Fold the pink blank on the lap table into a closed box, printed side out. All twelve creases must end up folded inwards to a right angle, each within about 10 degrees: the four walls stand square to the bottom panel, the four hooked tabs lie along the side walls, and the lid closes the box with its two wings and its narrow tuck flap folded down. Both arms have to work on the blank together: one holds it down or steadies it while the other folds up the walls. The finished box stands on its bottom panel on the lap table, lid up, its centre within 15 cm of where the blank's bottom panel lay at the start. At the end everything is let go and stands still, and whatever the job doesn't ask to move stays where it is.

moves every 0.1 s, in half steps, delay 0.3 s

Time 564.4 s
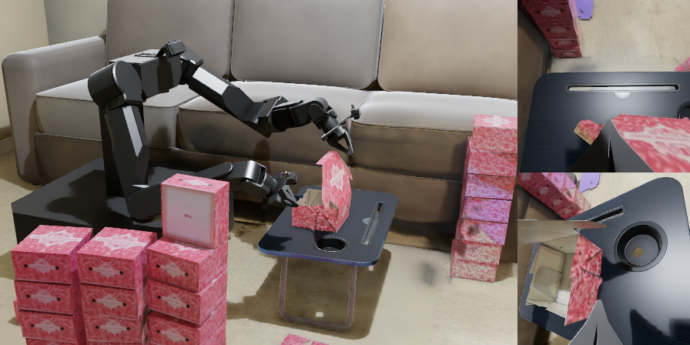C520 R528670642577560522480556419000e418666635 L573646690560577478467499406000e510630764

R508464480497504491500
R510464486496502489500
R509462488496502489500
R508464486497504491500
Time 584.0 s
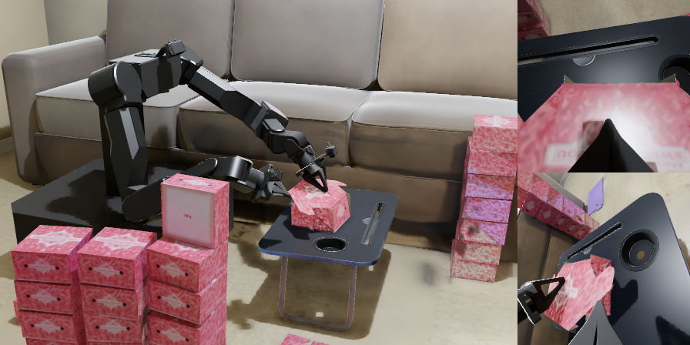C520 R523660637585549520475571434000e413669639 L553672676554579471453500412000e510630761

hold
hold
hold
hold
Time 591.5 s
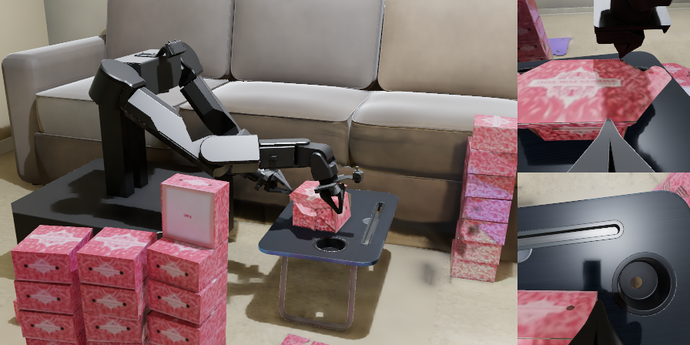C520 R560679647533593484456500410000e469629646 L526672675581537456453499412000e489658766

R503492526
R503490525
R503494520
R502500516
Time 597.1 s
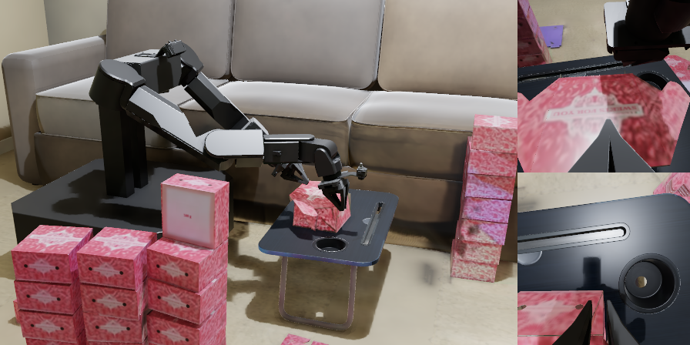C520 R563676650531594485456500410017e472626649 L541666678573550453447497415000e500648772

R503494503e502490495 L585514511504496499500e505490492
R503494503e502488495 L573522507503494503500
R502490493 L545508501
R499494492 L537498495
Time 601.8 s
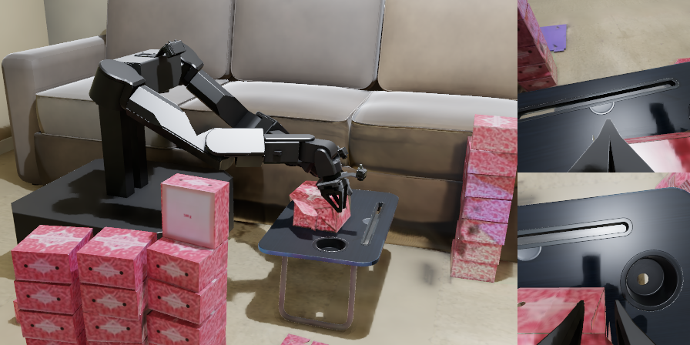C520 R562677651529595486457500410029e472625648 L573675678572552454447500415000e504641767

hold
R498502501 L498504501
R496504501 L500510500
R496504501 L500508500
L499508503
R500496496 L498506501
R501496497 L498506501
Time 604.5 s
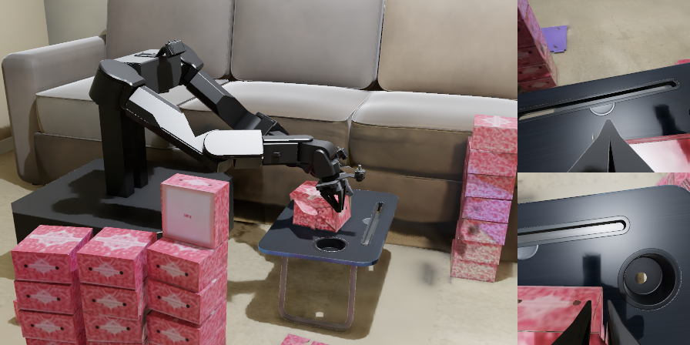C520 R561677650529595486457500410013e471626647 L573675678573551454447500415000e504641767

R495508493
R495508493
R493508494
R495508493
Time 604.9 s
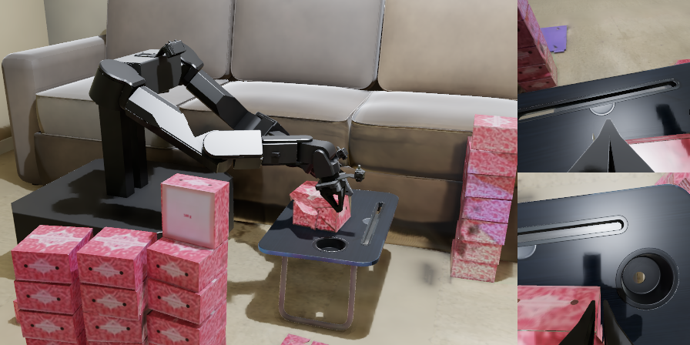C520 R560677650529595486456500410007e471626646 L573675678573551454447499415000e504641767

R495508493
R496506495
R497504497
hold
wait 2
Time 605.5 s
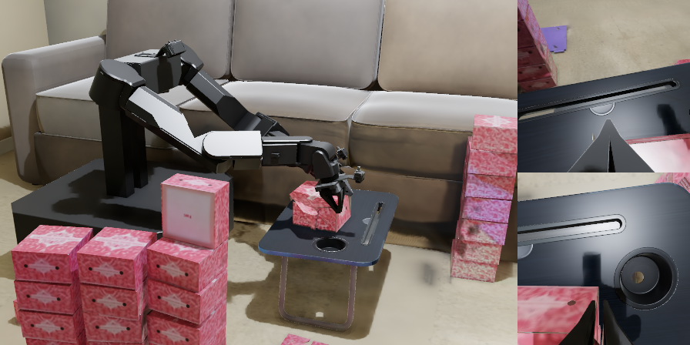C520 R560678649528595486456500410007e471626646 L573675678573551454447499415000e504641767

R500494500500500500505
R502490499500500500505
R504470499
R504452500
R500446494496490484495 L500500500499500498500
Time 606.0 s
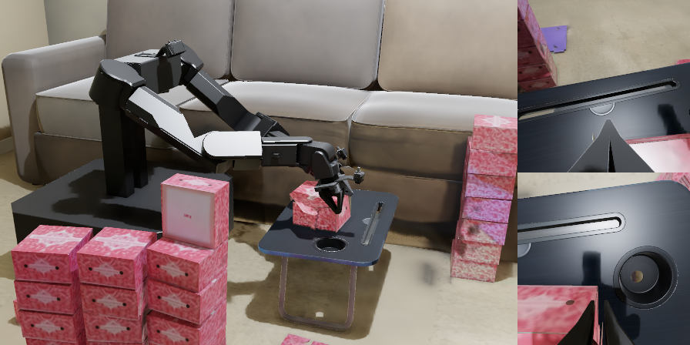C520 R559678649528595486456499410010e471626646 L573675678573551454447499415000e504642767

R495444491492482473495 L502500499
R483454489489478470493 L504500499498500494500
R474474499490476472500 L506500498497500492500
R477468508492476471500 L506500498495500493500
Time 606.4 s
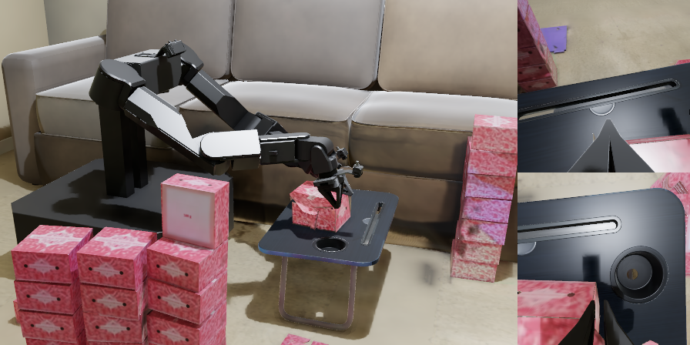C520 R558672647532594485459499409006e468627642 L573675678573551454447500415000e504642767

R481458505492476471500e450514450 L508500497495500493500
R482470502507490474500e455518463 L508500499
R481486501524504478500 L508502499499498496500
R481500505532508482500 L506502500498498494500
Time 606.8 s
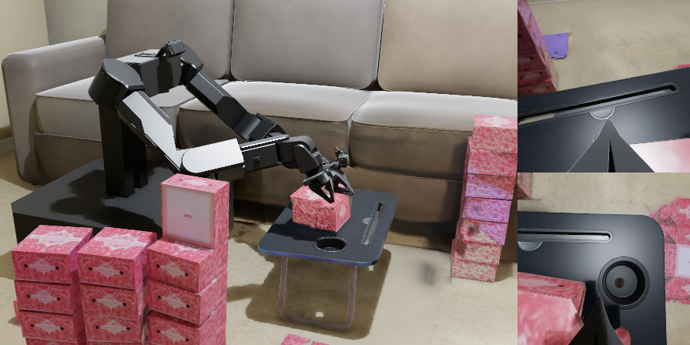C520 R554667644551584484472498404000e457634630 L574675678575546452447500415000e503642767

R482498502532508482500 L506502498
R481492494531510480500 L504502500
R482492492531512480500 L504502500
R481494494531512480500 L503502501
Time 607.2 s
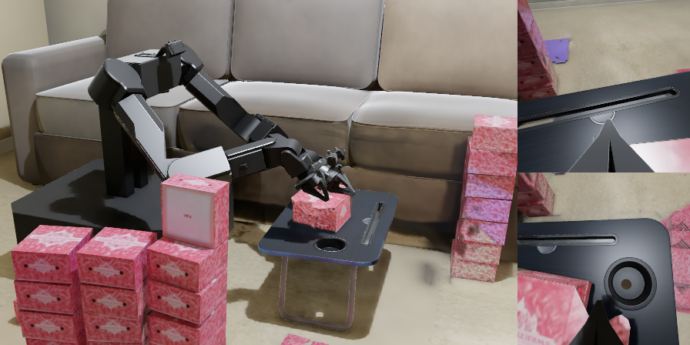C520 R549666644563577496471519406000e446641626 L575675677577542452447500415000e503643766

R482494496531512480500
R483492495529510481500
R486492497524508483500 L503502501
R490490497520506486500
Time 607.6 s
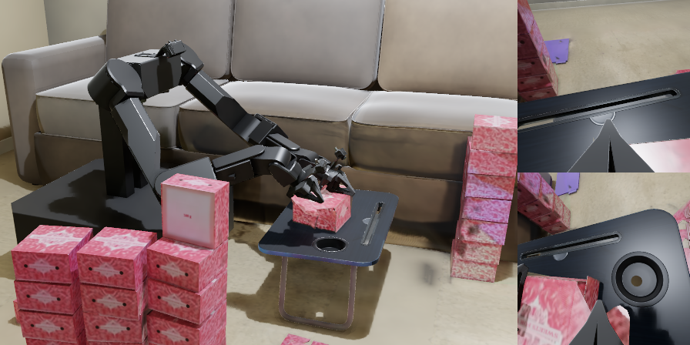C520 R546667642573568506467542416000e438650627 L575675677577542452447500415000e503643766

R492490501520506486500
R492490501522508485500e476534528
R489492506522506485500e476536532
R499492515517504489500
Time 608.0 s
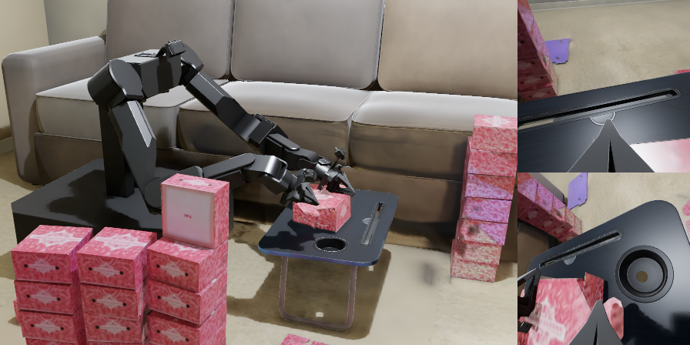C520 R543668640579561510467555424000e431656629 L575675677577542452447500415000e503643766

R506488523508500493500
R510482522504498494500
R509484518505498496500
R509486518505498496500
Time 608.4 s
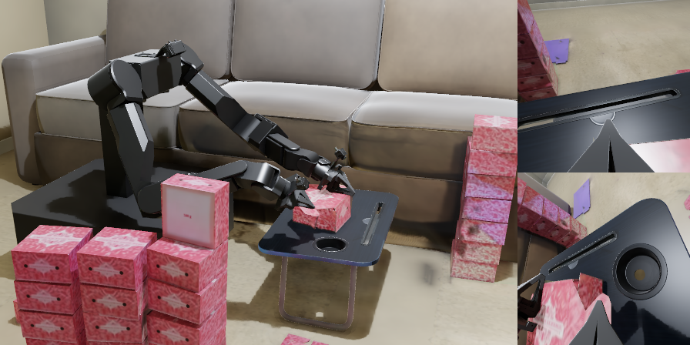C520 R540669637582556511466564431000e427660631 L575675677577542452447500415000e503643766

R509484518504498494500
R507488514
R505492509
R503496501
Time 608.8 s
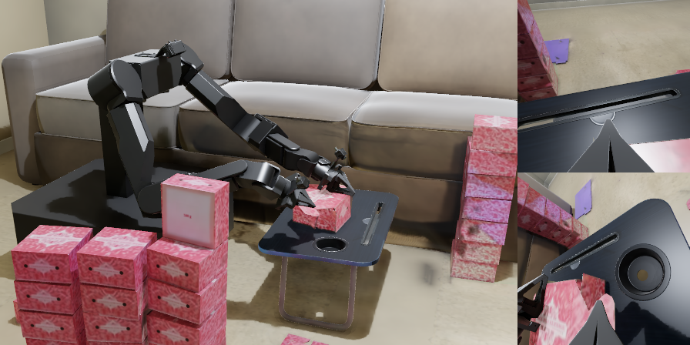C520 R541668638583555512467565431000e427660632 L575675677577542452447500415000e503643766

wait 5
R501504502501486502500 L503504501
R499508503499474503500 L503504501
R498518482496474506500 L503506501
R495524463493476509500 L503506501
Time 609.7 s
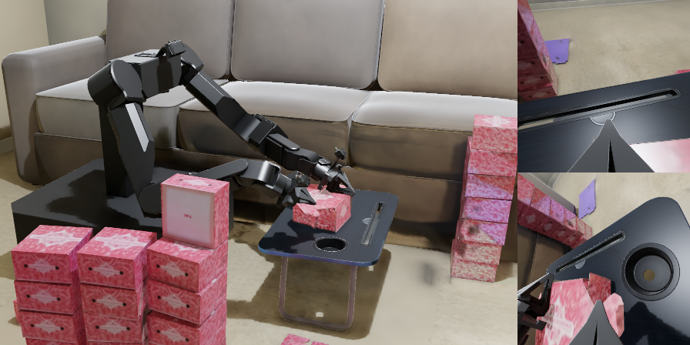C520 R541667641583553516471567431000e427660632 L575675677577542452447500415000e503643766

R496526461493476509500 L503506501
R497524469495474508500 L503506501
R496544467495488508500 L503506501
R495562463495502508500 L503506501
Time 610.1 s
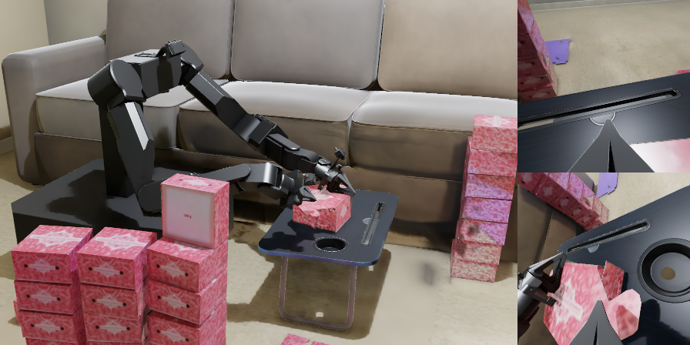C520 R541667645578552536489567427000e428657629 L575675677577542452447500415000e503643766

R494574477496504508500 L503506501
R494572489498504507500 L503506501
R494574500499504509500 L503506501
R495570515499502509500 L503506501
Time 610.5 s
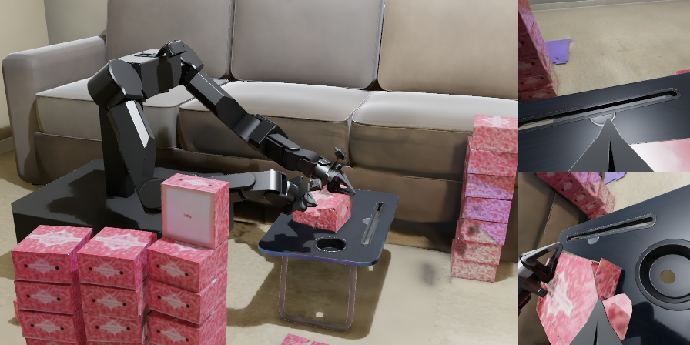C520 R543671644574553542496566425000e429655626 L575675677577542452447500415000e503643766

R500558528499500509500 L503506501
R502546533500498506500 L503506501
R504530511 L503506503
R505522490498500507500 L503506501
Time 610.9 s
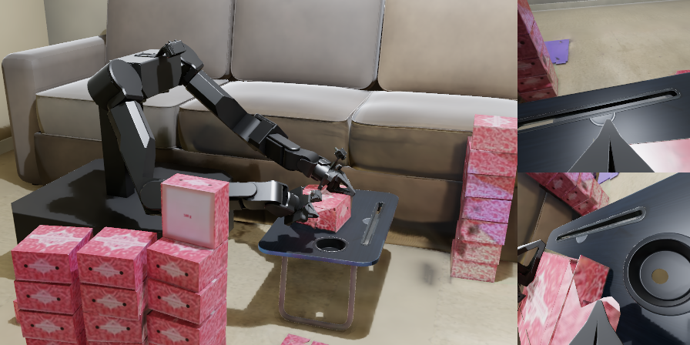C520 R544679644574554540494566425000e430656627 L575675677577542452447500415000e503643766

R519504476498502505500 L503506501
R534484477 L503506501
R539472484 L503506501
R533480492 L503506501
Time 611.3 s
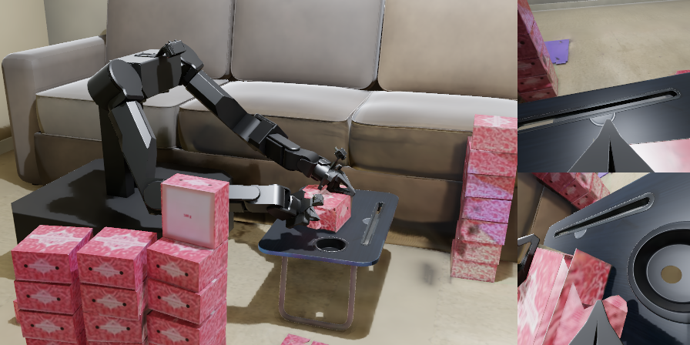C520 R545683646573555541493566425000e433655629 L575675677577542452447500415000e503643766

R519498495 L503506501
R515506494498500505500 L503506501
R514504497 L503506501
R516500498e521494510 L503506501
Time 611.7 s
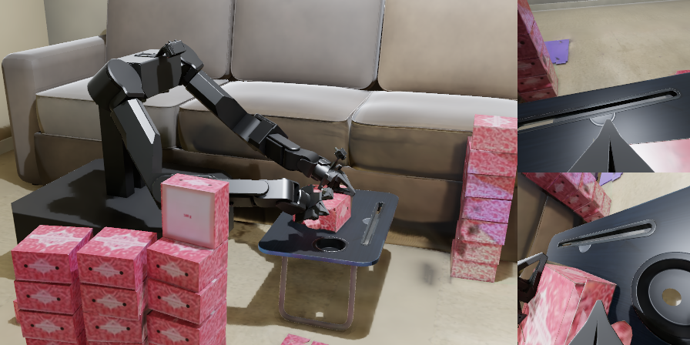C520 R551677645574554541494566425000e438652629 L575675677577542452447500415000e503643766

R516500498 L503506501
R516500498 L503506501
R516498492 L503506501
R511500490 L503506501
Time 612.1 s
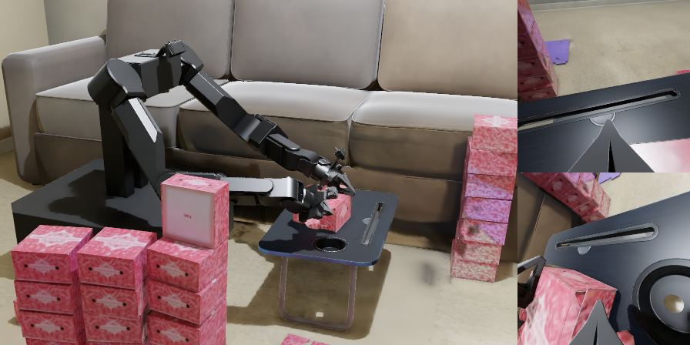C520 R554677645573555541494565424000e441650630 L575675677577542452447500415000e503643766

R506502493 L503506501
R502506493 L503506501
R502506493 L503506501
R502506493 L503506501
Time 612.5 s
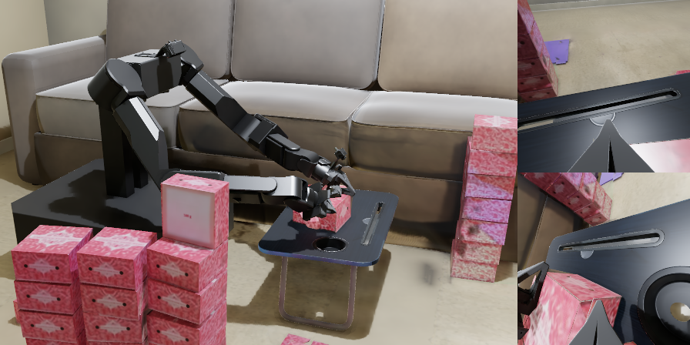C520 R556676646573555541494566425000e443649631 L575675677577542452447500415000e503643766

R502504493 L503506501
R500502496 L503506501
L503506501
L503506501
L503506501
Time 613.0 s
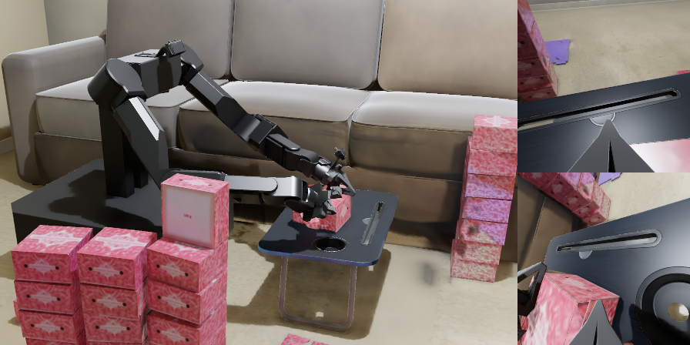C520 R556677645573555541493565425000e443649631 L575675677577542452447500415000e503643766

L501506502
L501506502
L503506501
L503506501
R501502504 L503506501
R504502511 L503506501
R502502516 L503506501
R499502522 L503506501
R497500520 L503506501
R493504522 L503506501
R495500527 L503506501
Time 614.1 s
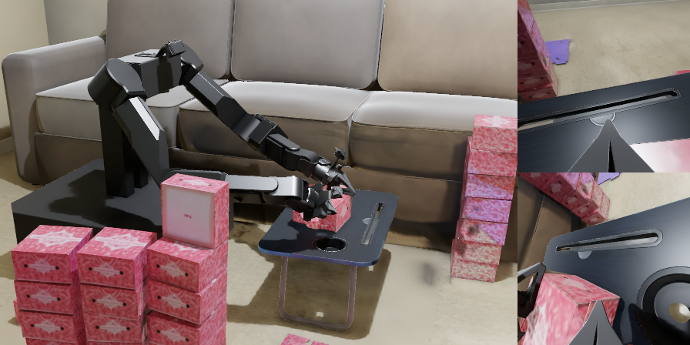C520 R557677646572556540492565425000e444649632 L575675677577542452447500415000e503643766

R494504530 L503506501
R493510526 L501506502
R490512519 L503506501
R490512514 L503506501
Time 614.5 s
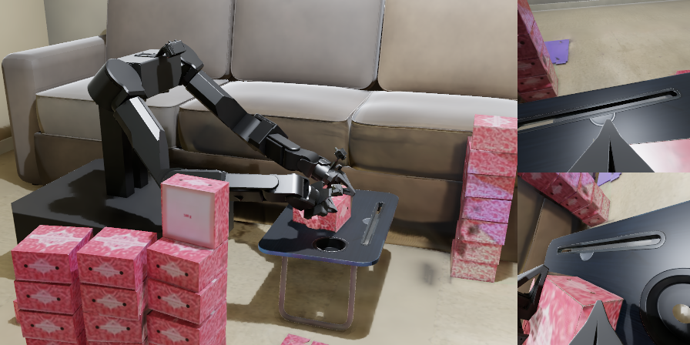C520 R557676647573556540492565424000e444649632 L575675677577542452447500415000e503643766

R490512514 L503506501
R490512514 L503506501
R491512512 L501506502
R493508509 L503506501
R498502505 L503506501
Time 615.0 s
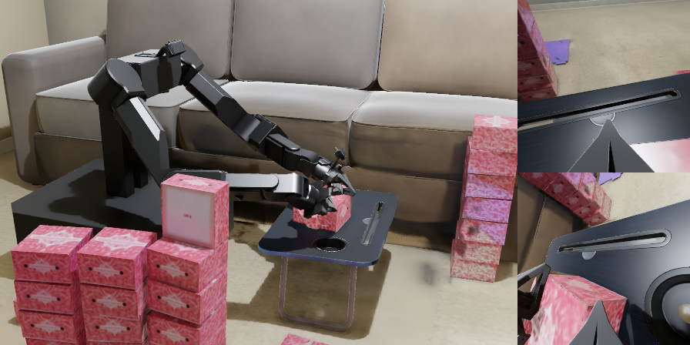C520 R557676648573556540492565424000e444650633 L575675677577542452447500415000e503643766

R500500504 L503506501
L501506502
L503506501
L503506501
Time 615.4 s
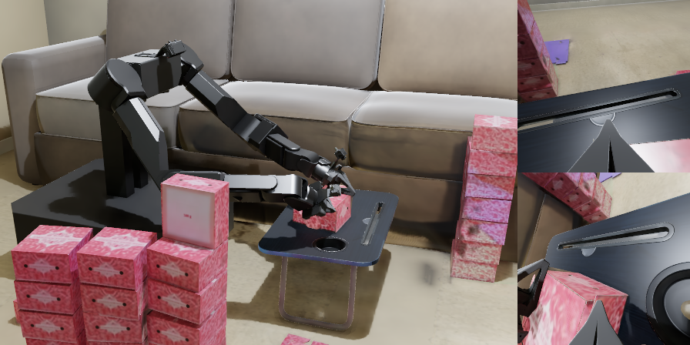C520 R556677649572556540492565424000e443651633 L575675677577542452447500415000e503643766

L503506501
L503506501
L501506502
L503506501
R501500502 L501506502
R504500505 L503506501
R505500507 L503506501
R505500507 L503506501
R502500499 L503506501
R499500498 L501506502
R497500491 L499506503503500503500
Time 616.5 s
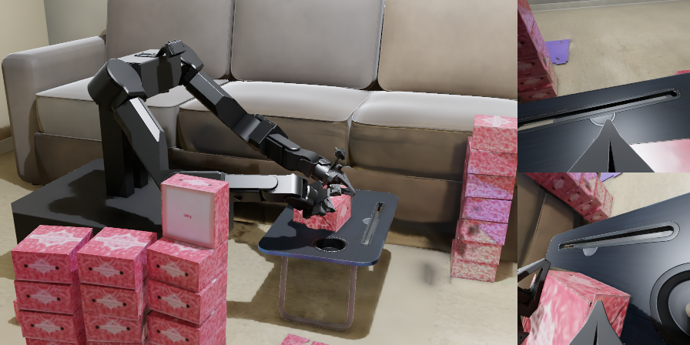C520 R557678651572556541492565424000e444651634 L575675677577542452447500415000e503643766

R494498483 L497504503
R486500467 L496502506504500505500
R476500451 L495500504
R452510450 L494498500503502503500
R436516449498506501500 L493496498
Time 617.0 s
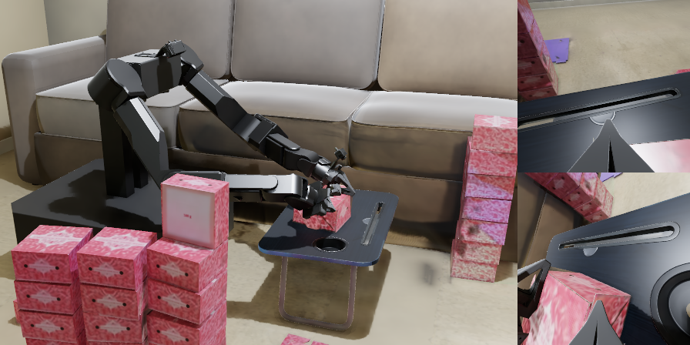C520 R556678651572556541493565424000e442652633 L575675677577544453448500415000e503643766

R438516459 L494494496501502502500
R455514472 L494490496501502504500
R472506476 L494486496
R477508477 L499480496503504501500
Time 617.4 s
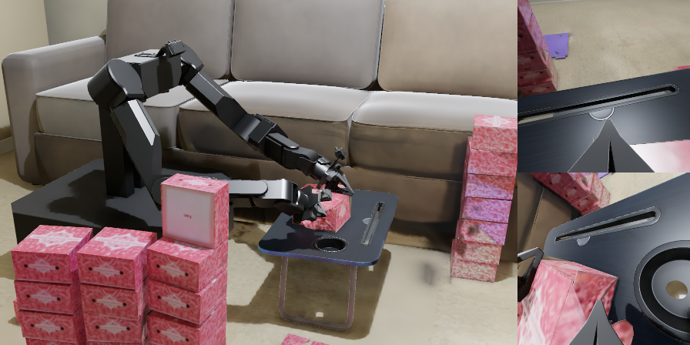C520 R548681647572556541493565425000e436655631 L574675677575546453448499415000e503643766

R480506473 L501480497
R487500471 L506476504499506498500
R493494470 L507472508499508498500
R496492472 L509470514499506496500
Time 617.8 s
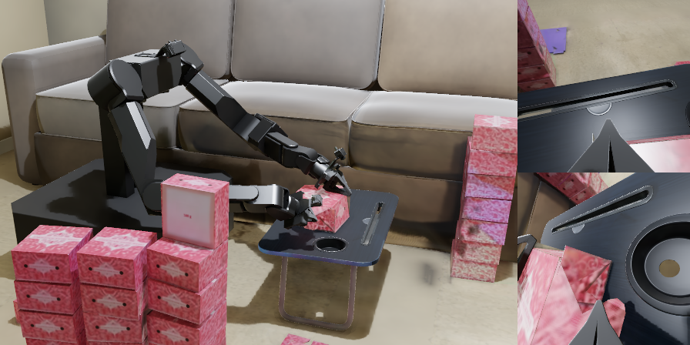C520 R542685647571556542493565425000e430658630 L572675677573550454447499415000e503643767

R496492472 L512466515498506494500
R496492472 L511462513498508494500
R496494478 L511462513498508494500
R500496489 L510462505497504492500
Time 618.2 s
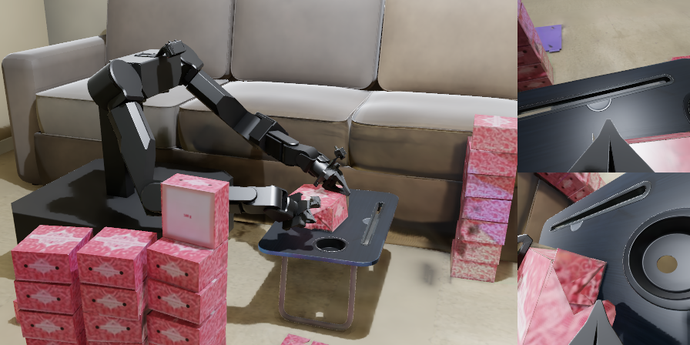C520 R542685647571556542493565425000e429658630 L572676679570551451443499418000e504642770

L509462497495502493500
L504464488495504493500
L507464489495502493500
L507464491495502493500
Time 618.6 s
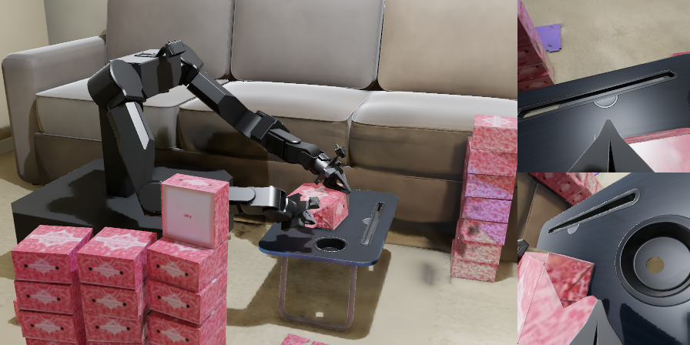C520 R541684644572556540492565424000e428658629 L572676682569552450441499419000e504642774

L507464489495502493500
L506468493496502495500
L507476495
L508480499
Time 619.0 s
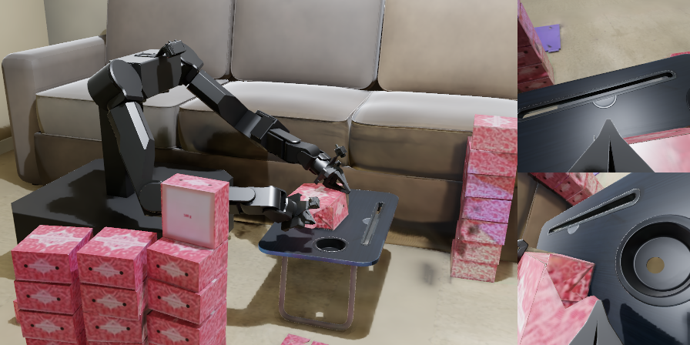C520 R541684644572556540492565424000e428658629 L572675682568552449441499420000e505641774

L508486499
L504494499
hold
Le483524495
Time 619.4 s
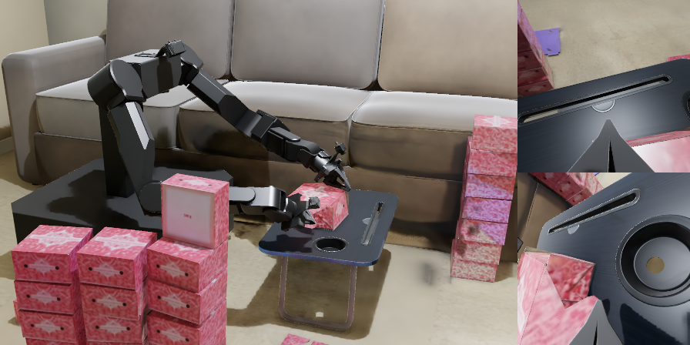C520 R541684644572556541492565424000e428658629 L572672681569550448440499420000e505641774

Le466546489
L500508506496494506500e453562483
L482526492e445568471
L490520497e441566466
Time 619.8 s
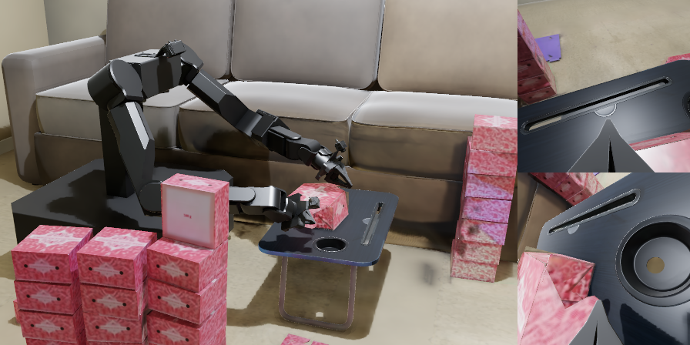C520 R541684644572556540492565424000e428657629 L576668683571548448441501419000e503643773

L507506512e440560464
L506510517e442554464
L498518511
L495520508
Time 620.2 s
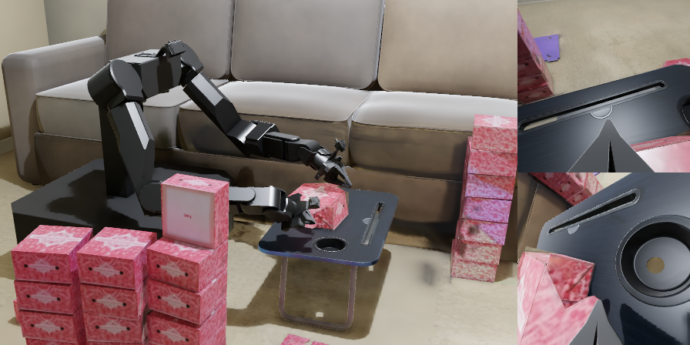C520 R541684644572556540492565424000e428657629 L574668680570548447440500420000e496652769

L500512511
L503506508
L498504501
hold
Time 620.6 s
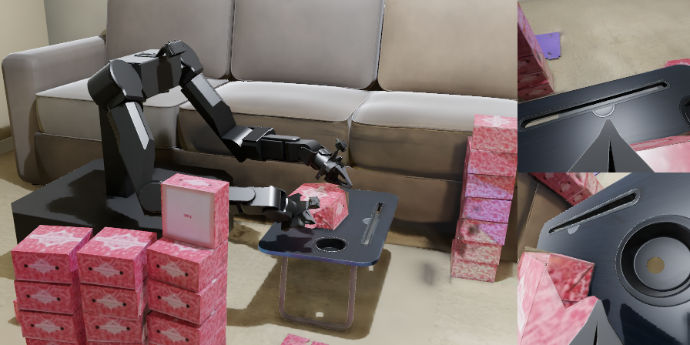C520 R541684644572556541492565424000e428657629 L573670681570549448441499420000e492656767

hold
hold
hold
hold
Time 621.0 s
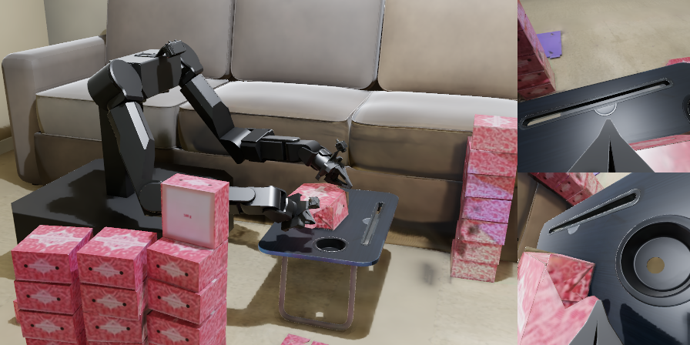C520 R541684644572556541492565424000e428657629 L573671682570550448441500419000e490657766

L499490515500510500500
L498482530500518500500
L506482547491506510500
L516486554482494521500
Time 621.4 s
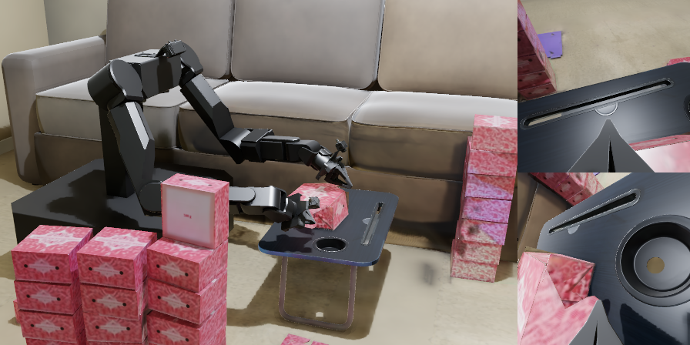C520 R541684644572556540492565424000e428657629 L572671680567551445437499422000e490658767

L505490537479496525500
L502494533479496525500
L504494535480494527500
L506496540482494526500
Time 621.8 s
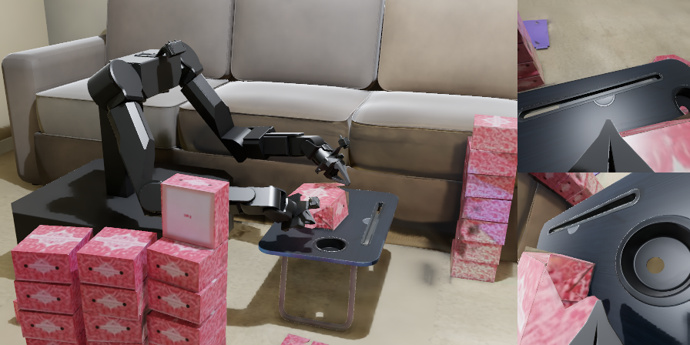C520 R541684644572556540492565424000e428657629 L572670687558554438437482425000e490658771

L508494540481494524500
L507498542480494527500
L506498540480494527500
L509500541482492526500
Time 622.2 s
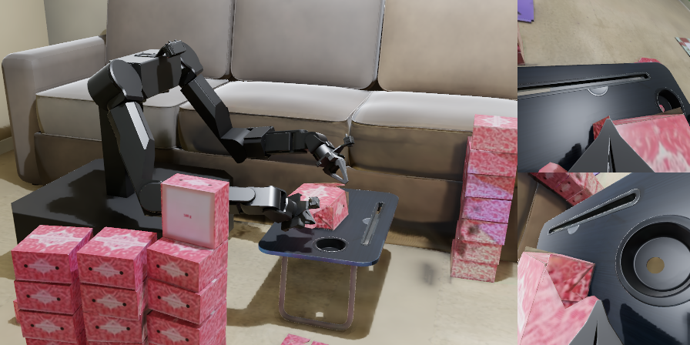C520 R541684644572556540492565424000e428657629 L571670692547555432445458428000e488660773

L508502540482492528500
L506508540482494528500
L507522530489496517500
L508536523500496504500
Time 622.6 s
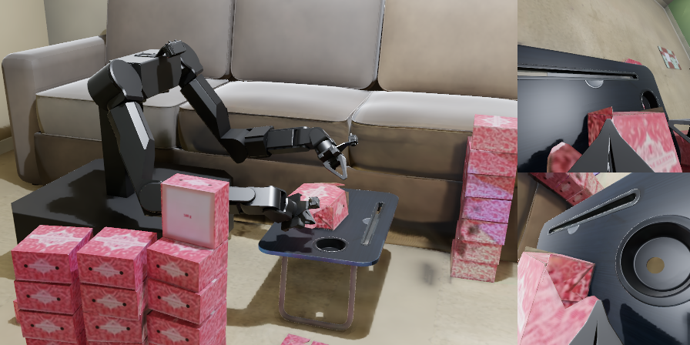C520 R541684644572556540492565424000e428657629 L570669697539553425455440434000e487661774

L504546511
L503544508
L502538506
L500528506
